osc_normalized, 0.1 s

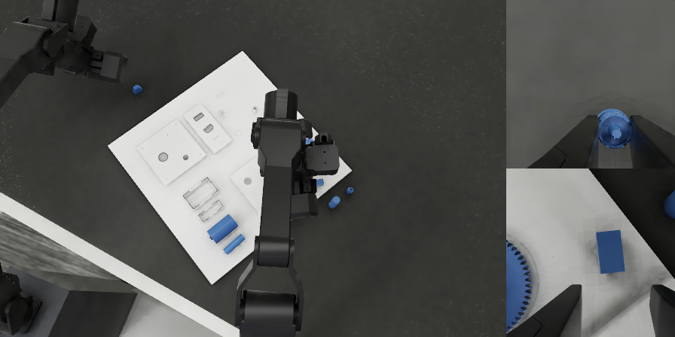R 442 -201 69, 15 -39 -91, -93 -37 1, 27. L 527 324 56, 36 6 -93, 12 -99 -2, 10. Camera 185 -180 897, 27 11 -96, 34 -94 -1

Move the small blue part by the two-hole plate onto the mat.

[-0.004, -0.006, -0.013, -0.015, -0.003, 0.072, 0.35, 0.000, 0.001, -0.036, 0.000, 0.000, 0.000, 0.90]
